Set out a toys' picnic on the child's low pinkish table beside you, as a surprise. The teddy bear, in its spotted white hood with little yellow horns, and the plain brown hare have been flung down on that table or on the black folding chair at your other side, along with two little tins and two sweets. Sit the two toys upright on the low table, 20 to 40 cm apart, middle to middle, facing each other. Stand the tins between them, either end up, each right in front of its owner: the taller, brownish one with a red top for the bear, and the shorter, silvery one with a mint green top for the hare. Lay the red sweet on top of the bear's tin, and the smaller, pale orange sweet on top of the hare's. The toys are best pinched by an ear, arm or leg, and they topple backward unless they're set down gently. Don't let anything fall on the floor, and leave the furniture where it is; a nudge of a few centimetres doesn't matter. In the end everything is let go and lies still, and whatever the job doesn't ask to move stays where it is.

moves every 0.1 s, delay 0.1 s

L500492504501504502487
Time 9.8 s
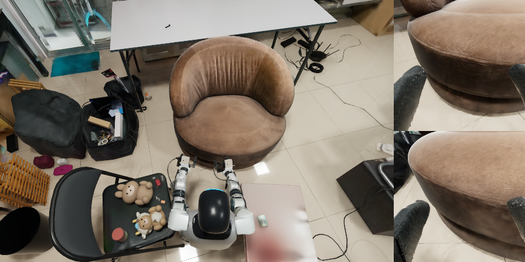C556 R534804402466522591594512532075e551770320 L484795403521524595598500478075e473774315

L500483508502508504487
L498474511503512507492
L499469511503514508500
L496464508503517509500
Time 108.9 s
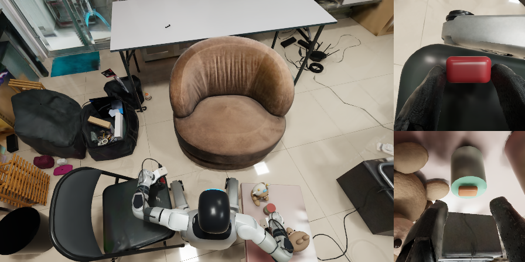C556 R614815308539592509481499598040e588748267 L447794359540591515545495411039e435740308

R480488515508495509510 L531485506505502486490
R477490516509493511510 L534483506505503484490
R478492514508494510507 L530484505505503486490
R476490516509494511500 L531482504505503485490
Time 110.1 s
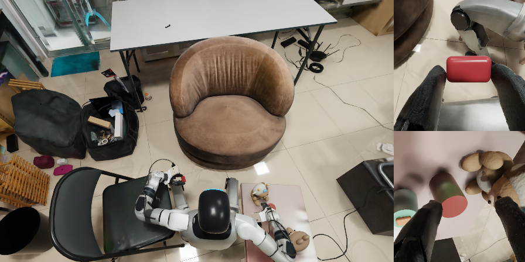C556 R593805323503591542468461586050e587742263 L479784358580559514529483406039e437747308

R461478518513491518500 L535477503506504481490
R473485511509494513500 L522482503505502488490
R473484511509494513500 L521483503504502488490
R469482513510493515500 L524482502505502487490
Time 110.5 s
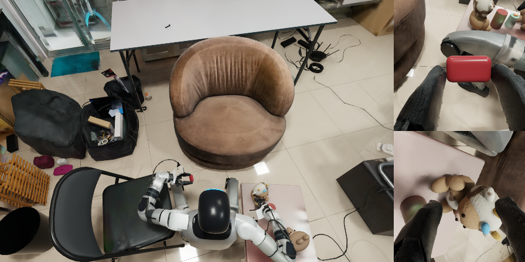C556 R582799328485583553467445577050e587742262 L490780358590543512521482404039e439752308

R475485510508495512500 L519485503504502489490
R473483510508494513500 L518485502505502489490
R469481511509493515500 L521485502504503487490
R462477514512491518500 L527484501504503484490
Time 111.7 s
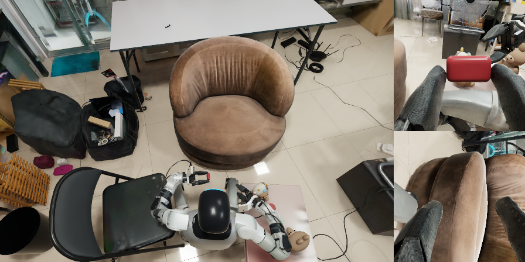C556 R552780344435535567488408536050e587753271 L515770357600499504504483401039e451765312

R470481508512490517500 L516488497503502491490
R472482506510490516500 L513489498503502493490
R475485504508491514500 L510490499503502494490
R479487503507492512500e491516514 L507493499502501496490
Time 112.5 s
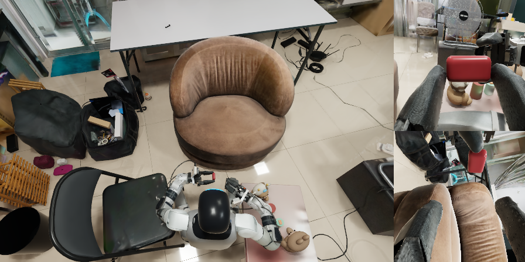C556 R537771350419502559509402516050e583763280 L521767356599486502500485401039e456768313

R490491500504495506500 L503495499502501498490
R491492500503496506500 L503494499502501498490e505503500
R491492500503496506500 L502495499
R490492500503496505500 L501495500
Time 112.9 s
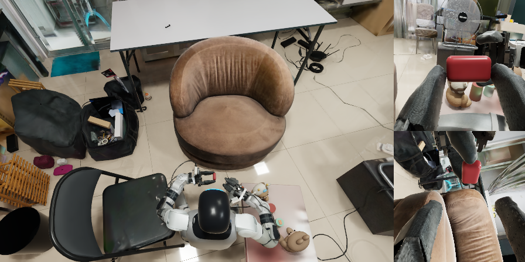C556 R534770350417496556513402512050e582765283 L522767356599485501499485401039e457769313

R492492500503497505500 L500494500
R495494499501498504500 L501494499
R497495499501499503500 L500495500
R498495499 L500497501
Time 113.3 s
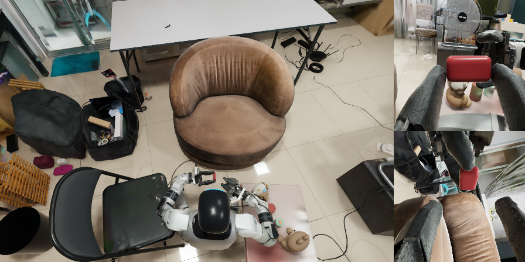C556 R532769350416493554515402511050e581766284 L522767355599485501499486401039e458769313

R498495500 L500497501
R499495500 L500498501
R499495500
R499497499
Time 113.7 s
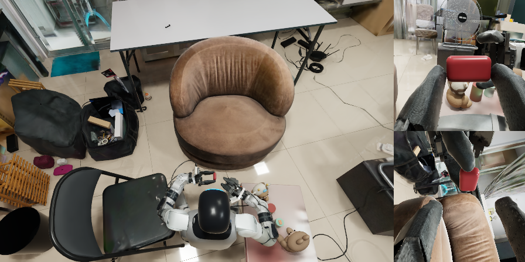C556 R532768350416492553516402510050e581766284 L522766356599485501499486401039e458769313

R499497500
R500498500
hold
hold
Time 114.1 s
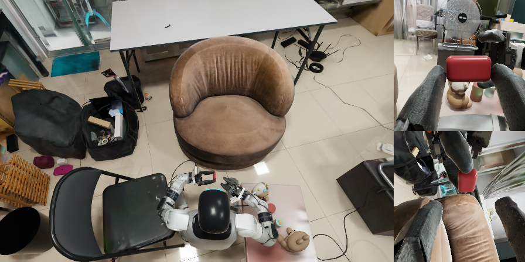C556 R532768350416491553517402510050e581767284 L522766356599485501499486401039e458769313

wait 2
R490499504
R482498508500499500500
R481498507
R483500506
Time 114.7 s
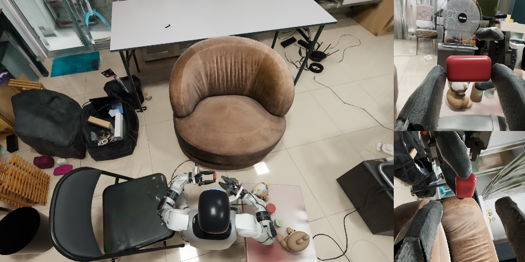C556 R528766352415490552518402509050e580768286 L522766356599485501499486401039e458769313

R485501505
R486500506
R488502505
R491502503
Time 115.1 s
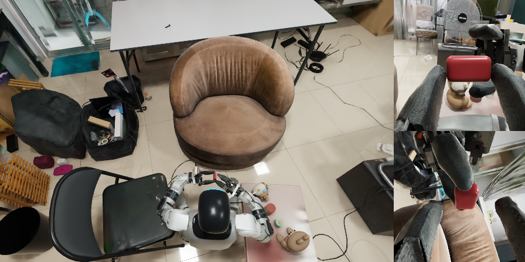C556 R523766354415489552519402510050e578770289 L522766356599485501499486401039e458769313

R491502503
R491502503500499498500
R491501504
R492502503
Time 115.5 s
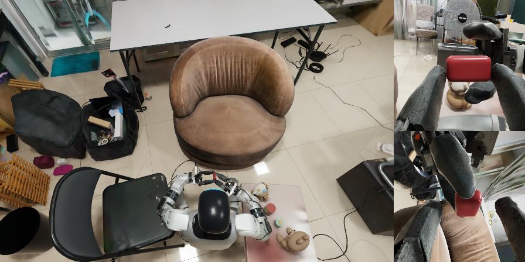C556 R521765356415490552518402510050e576771290 L522766356599485501499486401039e458769313

R495503502499500499460
R497503501500500499460
R498503501500500498463
R499502501500500499478
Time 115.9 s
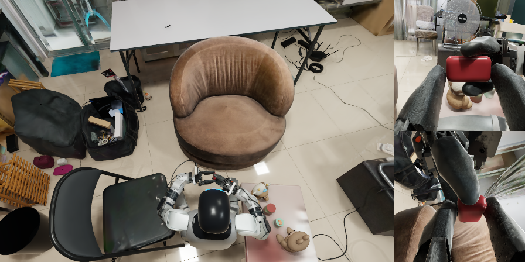C556 R519766356415490551518402511023e576771291 L522766356599484501499487401039e458769313

R499502501500500499478
R499502501500500499478
hold
hold
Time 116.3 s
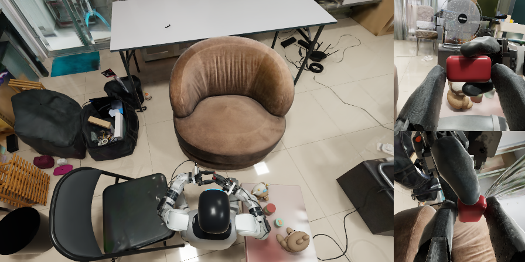C556 R519766356415490551518402511023e576771292 L522766356599485501499487401039e458769313

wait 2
L500500499500501500528
L500500499500501500528
L500500499500501500524
R501498499 L500500500500500500506
R501498499
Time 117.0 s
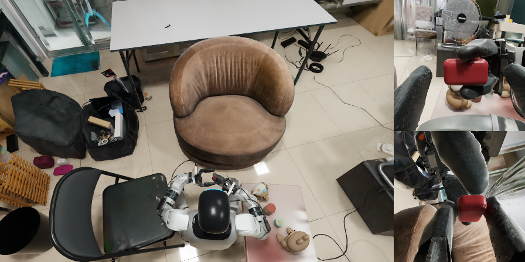C556 R519767357415492551516402511023e576771292 L522766356599485500498486401065e458769313

R500498499
hold
L494501500
L489502500
R504504500499501496490 L479503500
R508509499498502492490 L471502501
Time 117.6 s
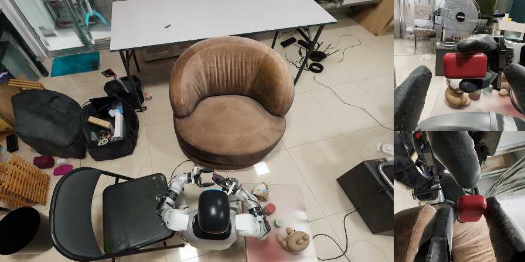C556 R519766356415492551516402511023e576771291 L521767355599485499497486401066e457769313

R513513499497503487490 L466503501
R515515498497503486490 L465502501
R518516498497504484490 L467501500500496499500
R520518497496504482490 L468500498500493499500
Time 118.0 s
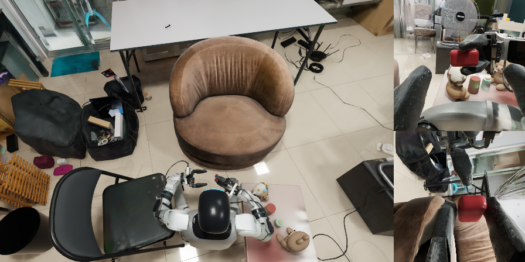C556 R523771355416506554503401515023e579769289 L510768355599485500498486401066e453767311

R523519497496505480490 L476499498500493499500
R525520496495505480490 L483496498501495499500
R528520495495505480490 L489496500502497499500
R530520494495505479490 L492497500
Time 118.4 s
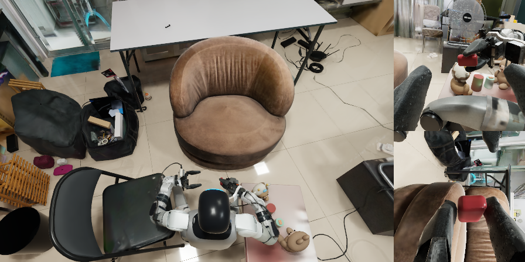C556 R531778353422528556482404522023e583765285 L503769354599485506504485401066e450767307

R532519494495505478490 L494498501
R533519493495505478490 L495499501
R536519493496505477490 L495500501e494495500
R539519492496505477490 L496500501e494494500
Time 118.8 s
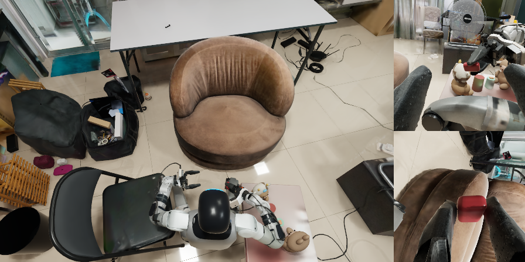C556 R541785349434550556461413531023e587759281 L502768354599484506504486401066e449766307

R542517492497505477490 L497501500
R543516491497505477490
R531510495498504483490
R532509495499503484490
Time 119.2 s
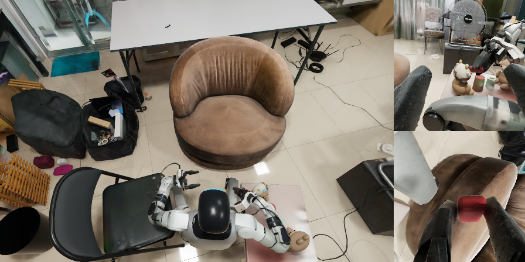C556 R554791344451567555444427539023e589753276 L501768354599484507505486401066e448765307

R537511493499503483490
R536511492498502483490
R538511493498502483490
R541511492498502482490
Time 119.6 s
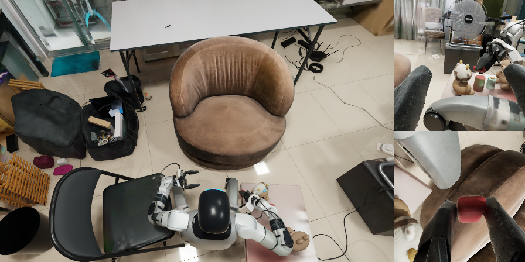C556 R563794341463576554434438542023e590749273 L501768355598484507505487401066e448765307

R541512491498502483490
R542512493498502483490
R545514493497502481490
R542513493497502482490 Le496495501
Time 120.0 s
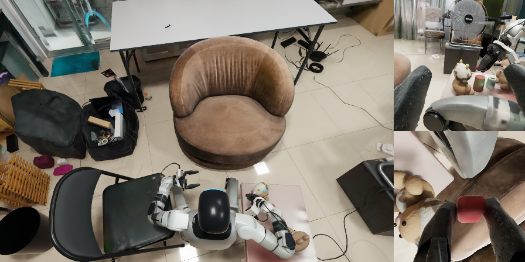C556 R575797337477583551425451545023e591746271 L501768355599484507505486401066e448765307

R543514493497502482490 Le496495502
R545515493497502481490
R543515493497502482490
R543516492496502482490
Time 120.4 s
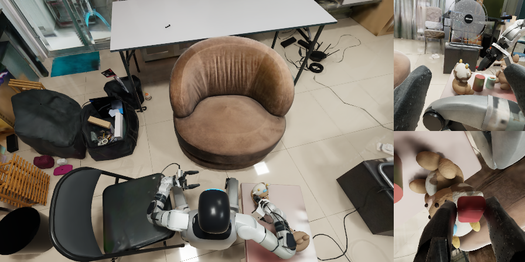C556 R586802335493587549419467548023e591745271 L501769354599484507505486401066e447764307

R542515492497502483490
R540515492497502483490
R531509495498501487490
R526508496498501488490
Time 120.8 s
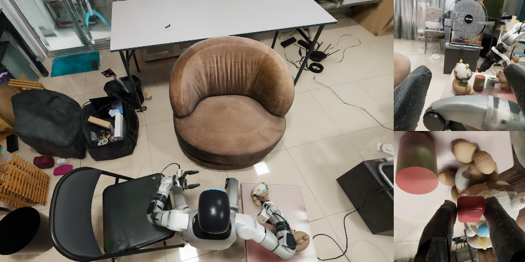C556 R597806332507589545415482550023e591745271 L501768354599484507505486401066e447764307

R524507497498501489490
R524507498499500489490
R521506496498500491490
R519505496499501492490
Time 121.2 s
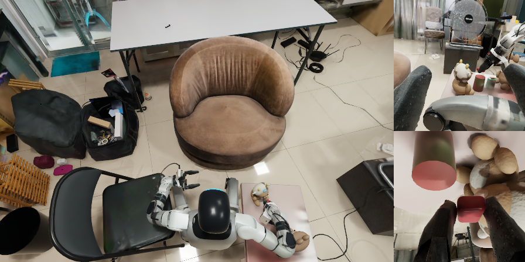C556 R602809331515589544414490550023e591746272 L501768354599484507505486401066e447764307

R518504497499501492490
R518503498499501492490
R517503498499500492490
R516503497499500493490
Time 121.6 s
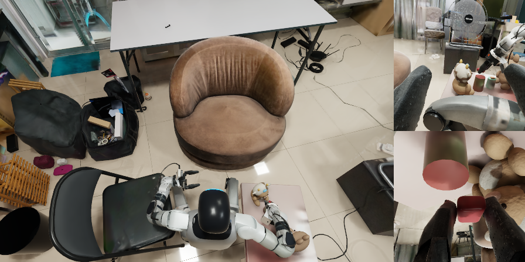C556 R605810331520588543414495550023e591747272 L501768354599484507505486401066e447764307

R514502497499500495490 Le497496501
R511501498499501496490 Le497496501
R509500498499501496490
R509499498499501496490
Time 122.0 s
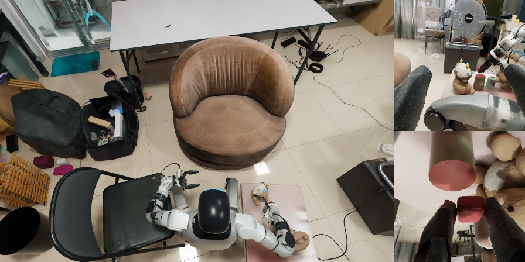C556 R607811331521588543413497550023e591747272 L501768355599485507505487401066e446763308

R509499498500500497490
R508499499500500497490
R508499499500500497490
R506499499
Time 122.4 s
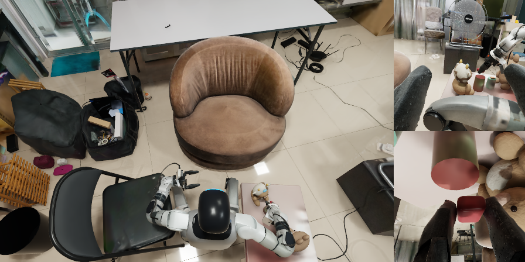C556 R607811331522587543413498550023e591747272 L501768355599484507505486401066e446763308

R504499499
R502499500
hold
hold
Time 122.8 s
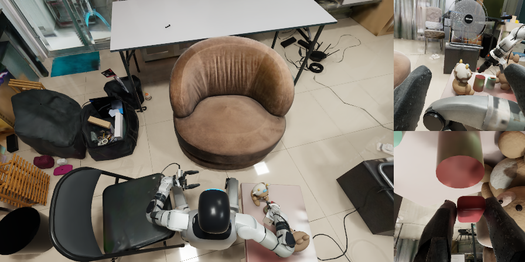C556 R609811330524587543413499550023e591747272 L501768354599484507505486401066e446763308

hold
R502506498
R503511496501500499490
R503513495
R500512496
R500510498
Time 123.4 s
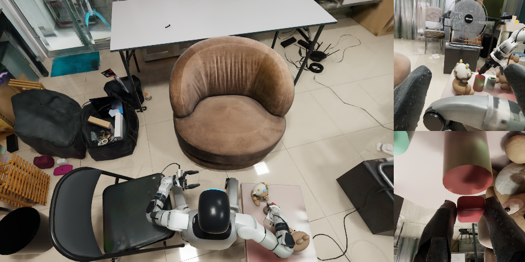C556 R610814329525587543413500550023e590748272 L501768354599484507505486401066e446763308

R499511498
R499509499e502498505
R498509499e503497505
R498509499
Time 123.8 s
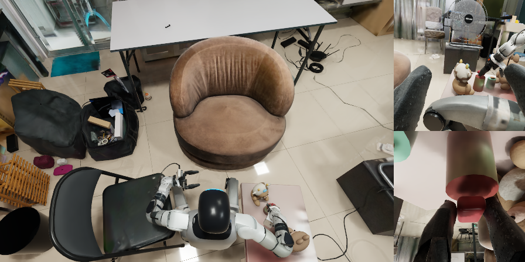C556 R611816329526586543413502549023e590749273 L501768354599484507505486401066e446763308

R496509499
R497507499
R496505499500501501518
R497503499500501501518
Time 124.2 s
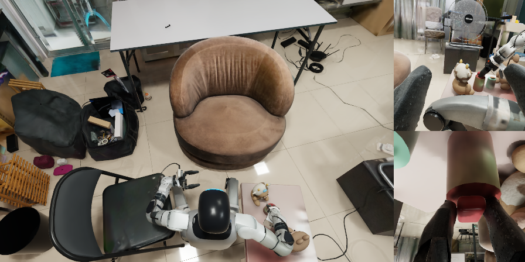C556 R611818328526586543413501550024e591749274 L501768354599484507505486401066e446763308

R497502500500500501515e501498502
R497502500
R497502500
R497502500
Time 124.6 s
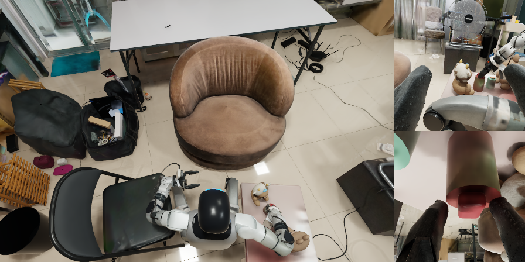C556 R611819328526586543413501550039e591749274 L501768354599484507505486401066e446763308

hold
hold
hold
hold
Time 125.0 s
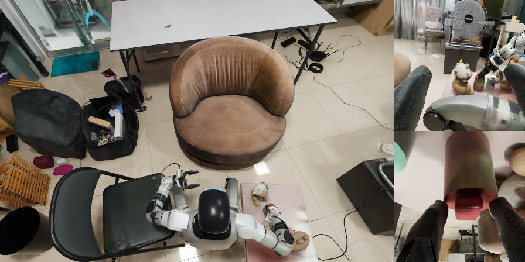C556 R610819328525587543413500550039e591749274 L501768354599484507505486401066e446763308

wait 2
R499492496
R498485493
R494477492
R491473495
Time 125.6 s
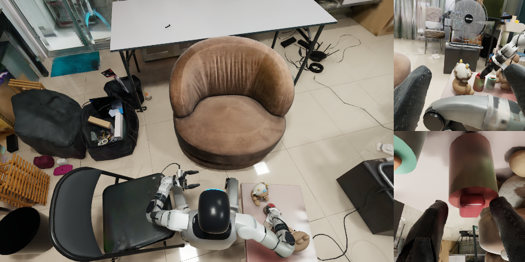C556 R610817326525587542413501550039e591746272 L501768354599484507505486401066e446763308

R478476498503497504500
R466481501504494508500
R469488503504494508500
R467494504503494509500
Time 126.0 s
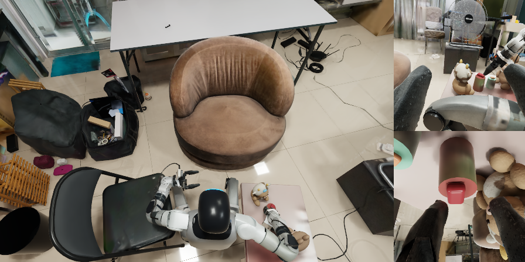C556 R603810324520588544412496547039e591740268 L501768354599484507505486401066e446763308

R464498503503493511500
R461501501502493512500
R471502498501495509500
R476504496500496508500
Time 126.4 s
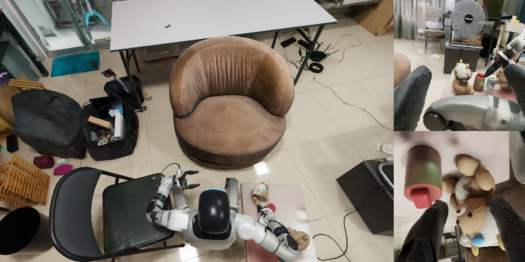C556 R592809326507587549410485540039e591739267 L501768354599484507505486401066e446763308

R478505496500496507500
R478505497500496507500
R480505497500496506500
R484504496500497504500
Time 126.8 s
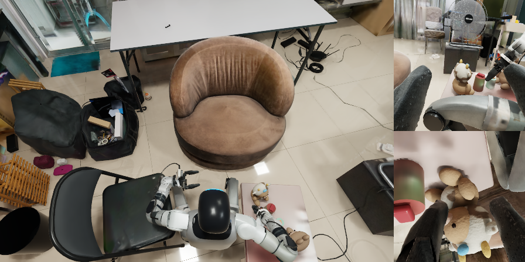C556 R585810325498587549410477537039e590741267 L501768354599484507505486401066e446763308

R486504496500497504500
R487503497501497503500
R488503497500497503500
R488502497500497503500
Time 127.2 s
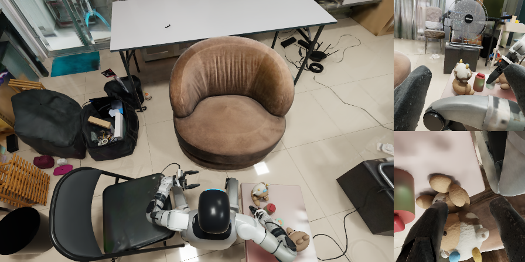C556 R581811325494586550410473535039e590742267 L501768354599484507505486401066e446763308

R489502497500497503500
R492501498
R495501498
R496501498
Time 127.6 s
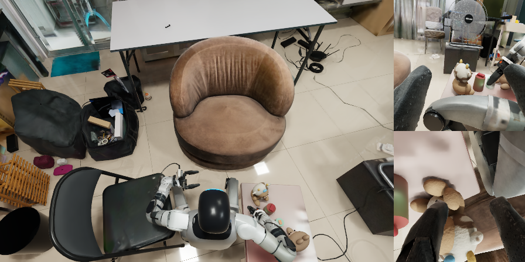C556 R579812325491586550410471533039e589743266 L501768354599484507505486401066e446763308

R496501498
R497501498
R497500498
R498500499
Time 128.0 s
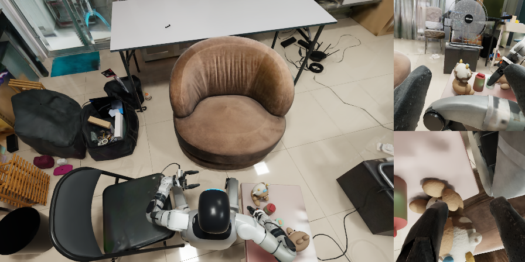C556 R579812325490586550410471532039e589743266 L501768354599484507505486401066e446763308

hold
hold
hold
hold
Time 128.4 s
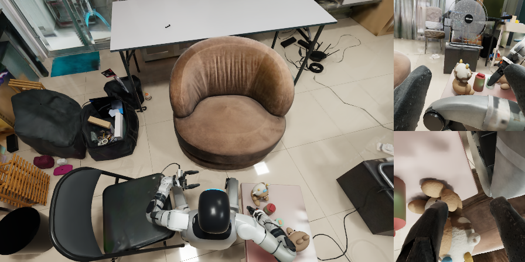C556 R578812325490586550410470532039e589743266 L501768354599484507505486401066e446763308

hold
hold
hold
hold
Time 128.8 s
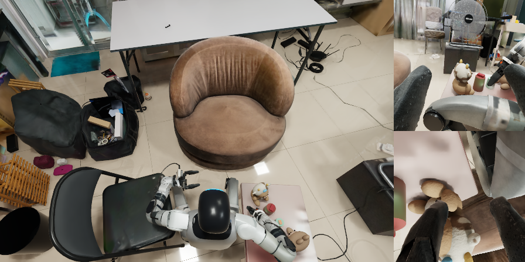C556 R578812325490586550410470532039e589743266 L501768354599484507505486401066e446763308

hold
hold
hold
hold
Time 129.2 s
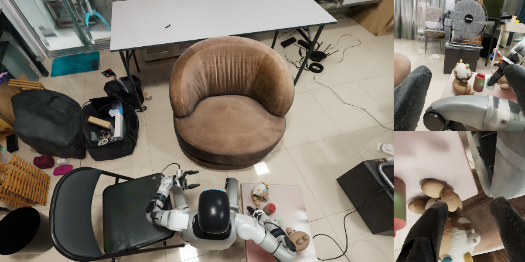C556 R578812325490586550410470532039e589743266 L501768354599484507505486401066e446763308

hold
hold
hold
hold
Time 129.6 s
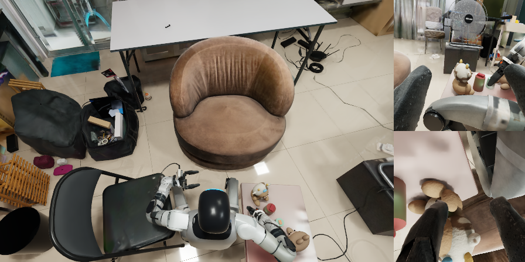C556 R578812325490586550410470532039e589743266 L501768354599484507505486401066e446763308

done
